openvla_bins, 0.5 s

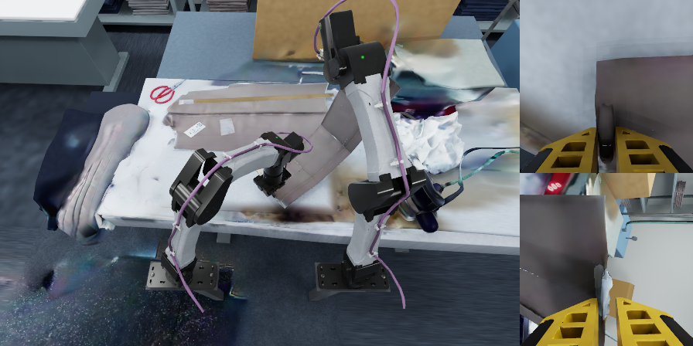R 276 -263 686, 66 -31 68, 35 -67 -65, 8. L 36 55 926, -1 50 87, 77 -54 32, 8. Camera 880, -2 -47 -88

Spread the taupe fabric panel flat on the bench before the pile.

129 163 167 111 116 165 0 33 117 134 128 152 170 0
